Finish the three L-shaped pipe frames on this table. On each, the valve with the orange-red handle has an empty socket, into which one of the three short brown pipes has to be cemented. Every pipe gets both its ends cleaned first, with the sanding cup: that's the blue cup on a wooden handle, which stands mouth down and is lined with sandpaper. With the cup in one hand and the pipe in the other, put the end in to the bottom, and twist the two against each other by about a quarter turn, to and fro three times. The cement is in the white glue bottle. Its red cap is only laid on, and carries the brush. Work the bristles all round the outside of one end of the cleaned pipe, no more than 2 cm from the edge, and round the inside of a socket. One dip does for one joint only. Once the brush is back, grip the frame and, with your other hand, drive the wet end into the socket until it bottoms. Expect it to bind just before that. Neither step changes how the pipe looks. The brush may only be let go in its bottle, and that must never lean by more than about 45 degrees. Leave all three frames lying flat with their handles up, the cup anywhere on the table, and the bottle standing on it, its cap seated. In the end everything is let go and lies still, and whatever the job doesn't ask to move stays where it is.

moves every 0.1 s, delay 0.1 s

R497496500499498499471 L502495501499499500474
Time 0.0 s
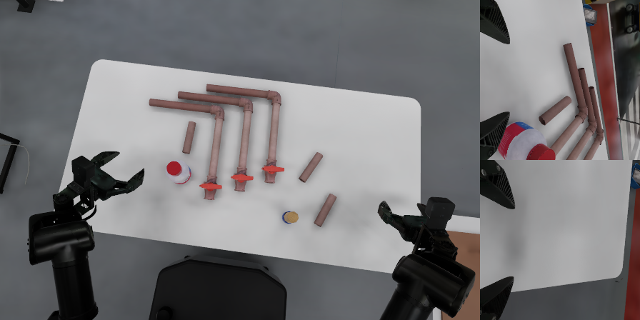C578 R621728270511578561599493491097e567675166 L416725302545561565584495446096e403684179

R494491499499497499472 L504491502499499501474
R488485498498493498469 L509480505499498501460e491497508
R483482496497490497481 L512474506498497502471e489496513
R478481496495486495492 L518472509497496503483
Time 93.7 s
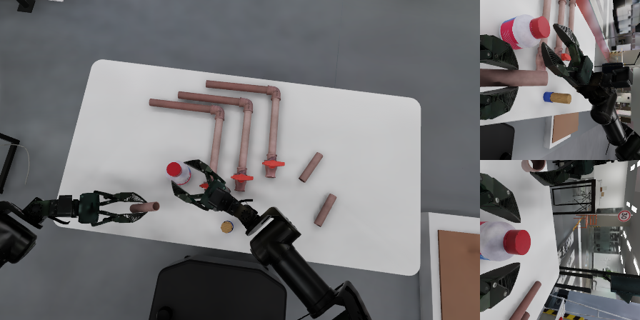C578 R450713289418522552553495585063e554674189 L430713262591542503504500400025e351634197

R524494494507493490500
R523495500509492489500
R522497504510491488500 L503498500499499500490
R521498506510490487500 L507496500498498500490
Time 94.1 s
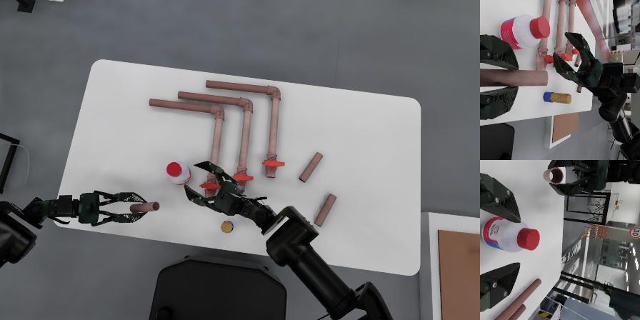C578 R460711286416529545539477589063e564668190 L431713262590543504504499400025e351634196

R522499509510490486495 L514491501495496500490
R523499509510491486495 L519487501492495501490
R522499509511491487495 L525481501491494501490
R522500508510491487500 L529477502490493500490
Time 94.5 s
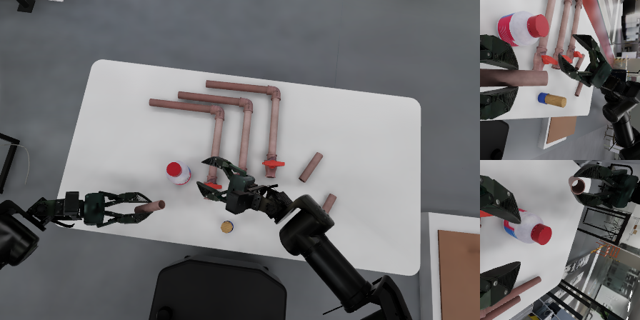C578 R467710289416538538523460589060e568663194 L436710262589544505511490401025e350631196

R522500508510491487500 L532478501490492500490
R522499509511490487500 L532480501490492500490
R522500509510490486500 L533484500489493500490
R523499509510491486500 L534488501489493501490
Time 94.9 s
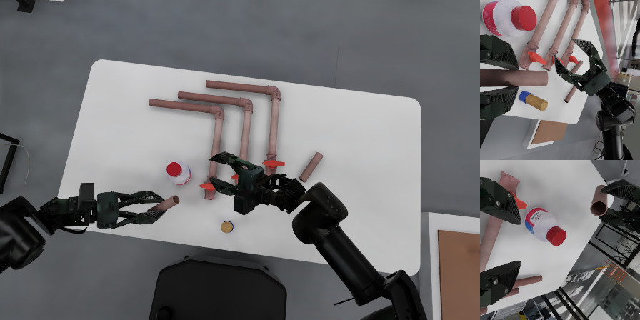C578 R475710291419548533501445584058e571657199 L447704262588547509523474406025e349627196

R522498509510491487500 L536492501490493501490
R523500509510491487500 L537494501490492500490
R522499509510491487494 L537496501489492500490
R522499509510491486494 L537497501489493500490
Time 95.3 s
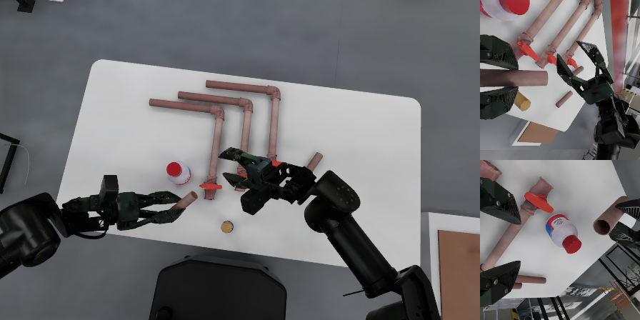C578 R483710294425559530479435573058e573652203 L461703263585550512535460416025e352631200

R522499509510491486494 L537496502490493500490
R522498508510490487500e501490506 L537497501490492500490
R522498508510490487500e501491506 L537496501489492500490e519525515
R521497510511491487500 L537497500489493501490e522526515
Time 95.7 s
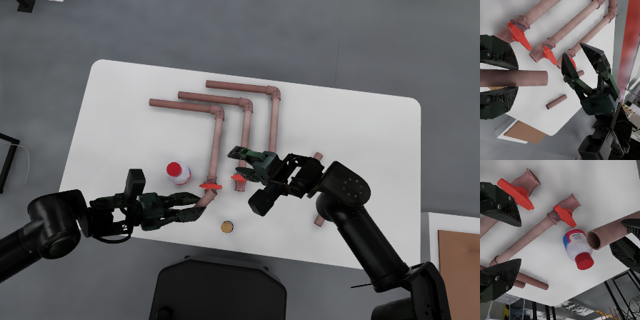C578 R492710296433569528456432559052e574647206 L475703263583554514546448428025e358638207

R521498510511491488500 L535499502489492501490
R523500508510491488500 L534502501489491501490
R527504508508492488500 L532506503491490503490
R527506508508493489500 L532510501491490505490
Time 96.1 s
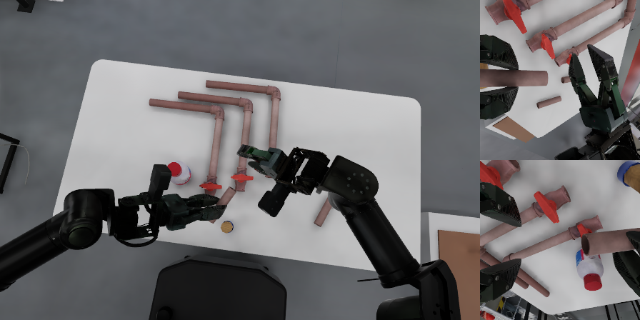C578 R500710299441575530437434541052e575642208 L488704264579559516556439444025e367648212

R530511508508494490500 L530515500491490507490
R531513506507494491500 L529518500492489508490
R533515507506494491495 L528519500492489508490
R533515507506494491495 L529520498492489508490
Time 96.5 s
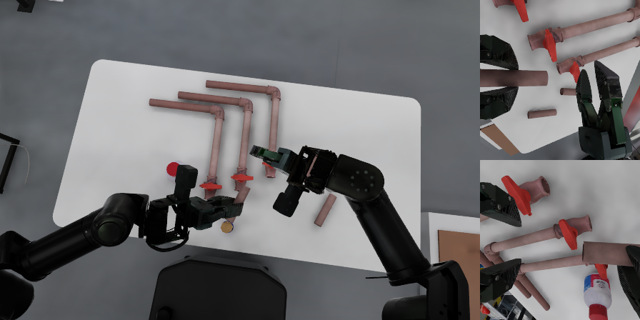C578 R512715301449579533425440527051e576639209 L499711265569569520571441462025e379656217

R532515507506495492495 L528522498492489508490e541524504
R531515507506494492500 L529521497492489508490e543523502
R525516507505495493500 L526520498492489508490
R516514507504497494500 L523516498493491507490
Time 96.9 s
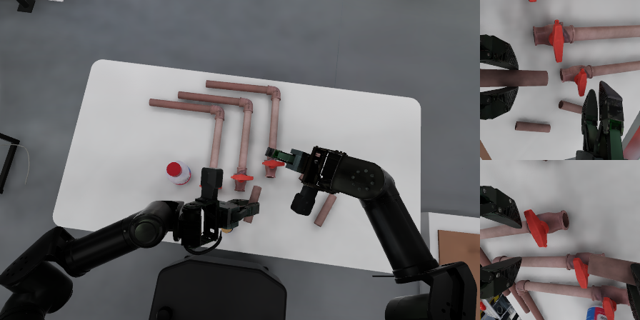C578 R524721304455582536416447515047e576637210 L510719265556580523583447481025e394665219

R508513505503498496500 L518514498494493505490
R504507503 L511507500497497503490
R502507503501499499500 L508506501498497503490
R500508504 L508506501498496503490
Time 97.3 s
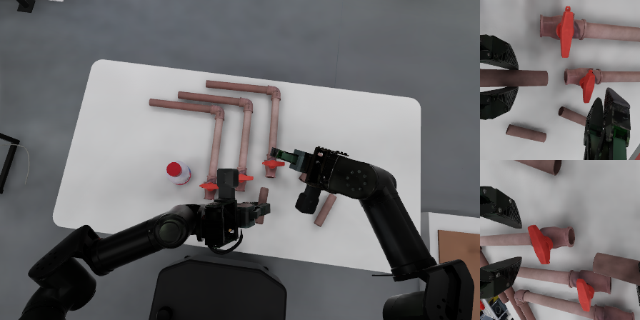C578 R527725306458582538414451511046e575637211 L515724264548585522587452492025e405668220

R500508504500499498500 L510506499498497502490
R500506504 L507506500498497502490
R499505503501499499500 L506505500498497503490
R500504501 L504502500
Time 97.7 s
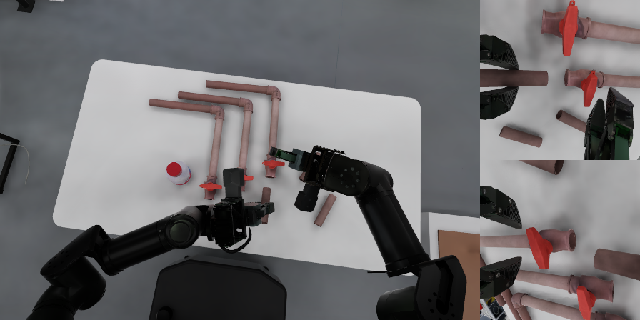C578 R527728307459583538413452509046e572637213 L518727264544587521589455498025e410669220

R499504502 L505502500499499501490
R497506502 L505504501499498502490
R497507502 L506503500
R498504501 L504501501
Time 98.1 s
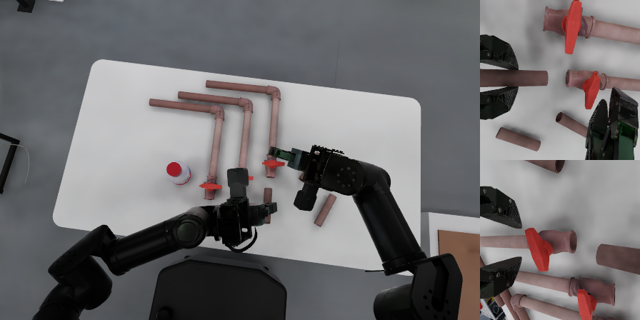C578 R527729308459583538412453509046e571638214 L520728264542588521590457500025e413669220

R500503500 L501500502
hold
hold
hold
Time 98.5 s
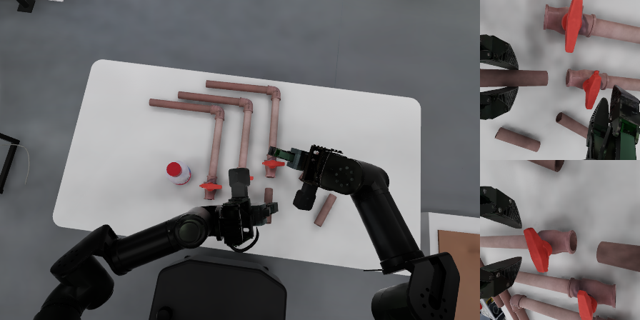C578 R527730308459583538412453509046e570638214 L520729264541589521591458501025e414669220

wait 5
R498504502 L500502503499499500490
R496509504 L501505507498499500490
R494511504500500500495 L502506509497500500490
R495510503500500500495 L501505510497500500490
R496508502 L501504509
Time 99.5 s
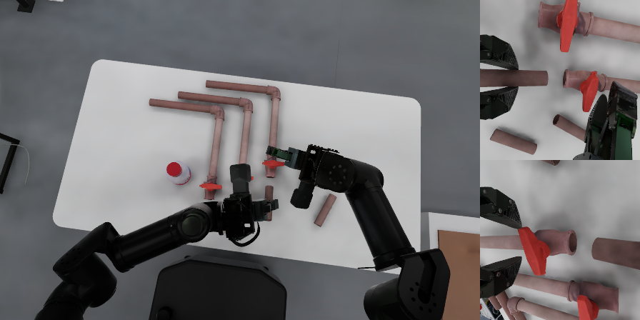C578 R525733310459583538412452509044e567639216 L521731267541589519591458502025e416668222

R497507502 L501504507498499500490
R498505502 L502503504e502492509
R498504502 L501502505498500500490e501491510
R498504502 L499504506
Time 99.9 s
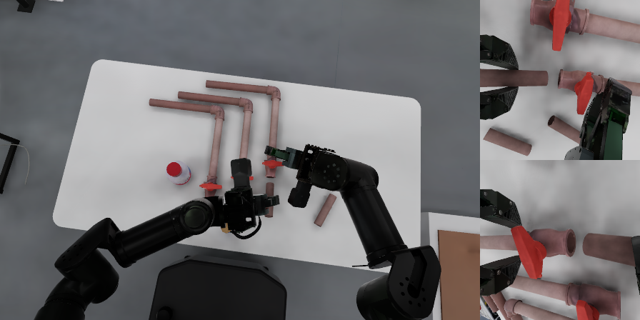C578 R524736311459583538412452509042e564640217 L522732269541590517591458504025e417666224

R498503502 L500504506499500500490
R499502501500500499460 L502502502
R499502500500499499460 L500500501
R500500500500500500500 L500500500
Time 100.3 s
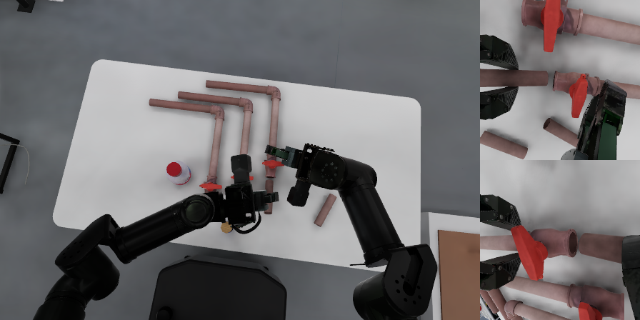C578 R524736312459583539413452509029e563640218 L522733271541590516591458504025e418665225

R500500500500500500508
R502500499500500500508
R501500499500500500507
hold
